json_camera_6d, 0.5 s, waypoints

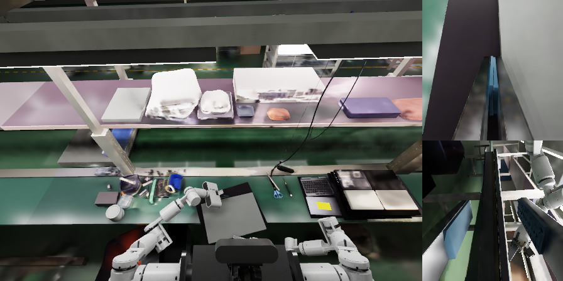R 144 586 1115, -95 -21 21, -3 -64 -77, 47. L 108 383 1272, 75 28 60, 22 76 -62, 0. Camera 1251, -3 -64 -77
{"right": {"position": [0.144, 0.586, 1.115], "rotation": [-0.295, 0.738, -0.607, -0.034, -0.643, -0.765], "gripper": 0.047}, "left": {"position": [0.108, 0.383, 1.272], "rotation": [0.626, -0.593, -0.506, 0.216, 0.755, -0.619], "gripper": 0.000}}

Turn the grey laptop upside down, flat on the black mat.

{"right": {"position": [0.145, 0.577, 1.109], "rotation": [-0.298, 0.742, -0.600, -0.040, -0.638, -0.769], "gripper": 0.039}, "left": {"position": [0.107, 0.383, 1.272], "rotation": [0.626, -0.594, -0.506, 0.217, 0.755, -0.618], "gripper": 0.000}}
